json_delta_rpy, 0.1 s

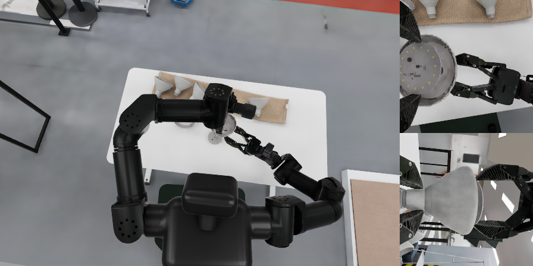R 400 -100 213, 48 87 14, 87 -49 7, 33. L 412 -76 294, -1 -12 -99, -96 27 -2, 76. Camera 13 33 1354, 31 -1 -95, 2 -100 1

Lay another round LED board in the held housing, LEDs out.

{"right": {"grip": 0.00}, "left": {"position": {"x": -0.5, "y": -1.4, "z": -3.9}, "grip": 0.68}}
